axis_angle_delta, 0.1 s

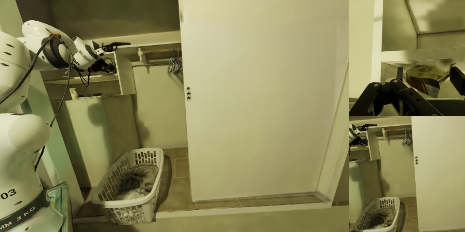R 673 -548 1024, 47 -74 -48, 84 54 0, 67. Camera -513 -157 826, 70 -67 -23, -71 -70 -9

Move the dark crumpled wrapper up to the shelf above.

position: 0.8 0.1 -0.1; rotation: 0.22 0.22 0.95 1.5; gripper: 2.9
